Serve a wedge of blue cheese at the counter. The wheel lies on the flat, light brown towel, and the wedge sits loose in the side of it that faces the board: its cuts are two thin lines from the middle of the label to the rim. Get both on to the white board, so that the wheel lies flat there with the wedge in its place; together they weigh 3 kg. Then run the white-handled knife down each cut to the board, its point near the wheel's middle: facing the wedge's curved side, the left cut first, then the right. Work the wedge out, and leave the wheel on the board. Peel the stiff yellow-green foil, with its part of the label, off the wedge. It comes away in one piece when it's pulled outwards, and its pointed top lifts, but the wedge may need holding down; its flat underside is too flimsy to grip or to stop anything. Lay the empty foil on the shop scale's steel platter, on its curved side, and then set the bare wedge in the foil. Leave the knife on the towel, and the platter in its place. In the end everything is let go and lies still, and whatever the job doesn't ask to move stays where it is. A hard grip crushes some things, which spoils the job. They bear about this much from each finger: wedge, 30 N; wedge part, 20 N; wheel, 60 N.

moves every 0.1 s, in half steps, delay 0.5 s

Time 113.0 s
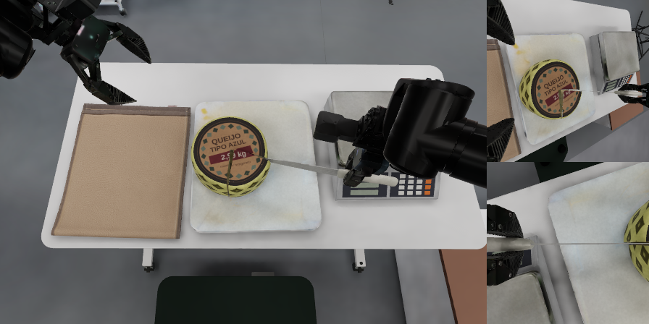C568 R561687317497600500529500596016e604584262 L452648353563577486479500402094e397596277

R485502502
R491504500500498500490
R494506501
R496508500
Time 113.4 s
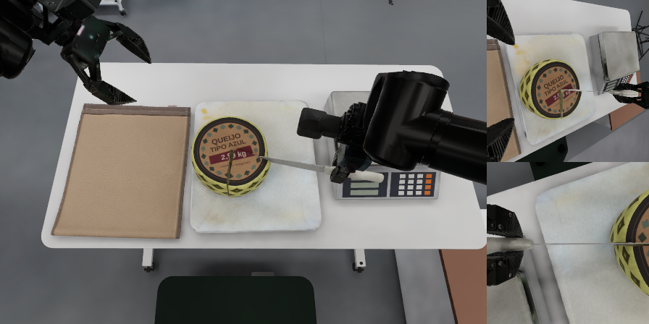C568 R554687319497600500528500596016e599585266 L452648353563577486479500402094e397596277

R497510499
R498512501
R499514503
R502514503
